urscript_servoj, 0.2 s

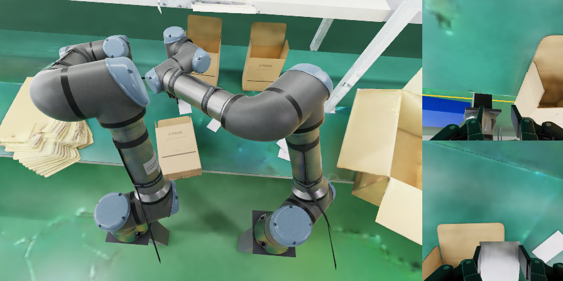R joints -42 -121 -78 -78 95 32, 521 130 122, -14 -5 -99, 26 -97 1, 52. L joints -68 -114 -93 -108 95 4, 418 328 115, -68 -18 -71, 26 -97 0, 40. Camera -120 -22 955, 47 1 -88, 7 -100 2
servoj([-0.7299, -2.1128, -1.3684, -1.3624, 1.6500, 0.5672]) # right
rq_move(103) # right
servoj([-1.1917, -1.9943, -1.6225, -1.8778, 1.6566, 0.0780]) # left
rq_move(139) # left

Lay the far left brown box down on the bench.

servoj([-0.6881, -2.2769, -1.2379, -1.4553, 1.7460, 0.5927]) # right
rq_move(134) # right
servoj([-1.1660, -1.9891, -1.6234, -1.8775, 1.6747, 0.0960]) # left
rq_move(137) # left
